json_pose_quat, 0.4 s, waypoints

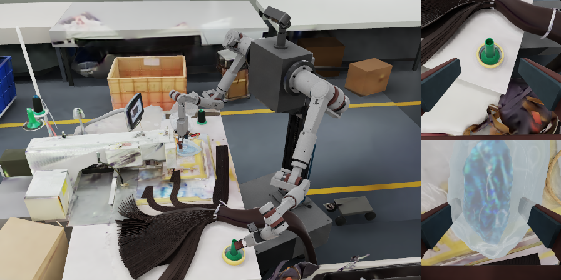R 462 -270 28, 0 0 -100, -70 -71 0, 77. L 564 582 156, 0 -57 -82, -100 3 -2, 77. Base. Camera 1104 1367 1277, -37 -74 -56, -90 45 0
{"right": {"position": [0.462, -0.270, 0.028], "rotation": [0.002, 0.925, -0.379, -0.002], "gripper": 0.077}, "left": {"position": [0.564, 0.582, 0.156], "rotation": [0.207, 0.664, -0.686, 0.215], "gripper": 0.077}, "base": [0.000, 0.000, 0.000]}

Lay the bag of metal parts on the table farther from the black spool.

{"right": {"position": [0.441, -0.328, 0.109], "rotation": [0.000, 0.877, -0.480, -0.004], "gripper": 0.078}, "left": {"position": [0.564, 0.583, 0.156], "rotation": [0.207, 0.664, -0.685, 0.215], "gripper": 0.078}}
